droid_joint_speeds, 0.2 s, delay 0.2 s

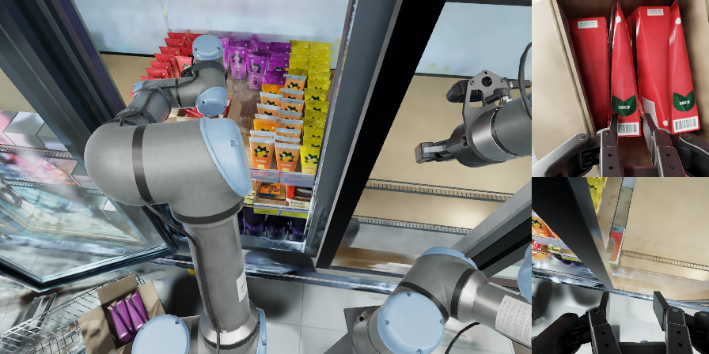R joints -50 -34 -114 -101 72 36, 261 -312 419, 47 -2 -88, -1 -100 2, 48. L joints -88 -117 -90 -51 93 -65, 702 149 141, 22 6 -97, 90 -40 18, 29. Camera -102 40 928, 56 -3 -83, -8 -100 -2

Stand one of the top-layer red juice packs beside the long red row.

[0.00, 0.00, 0.00, 0.00, 0.00, 0.00, 0.45, -0.07, -0.19, 0.43, -0.65, 0.19, -0.02, 0.86]
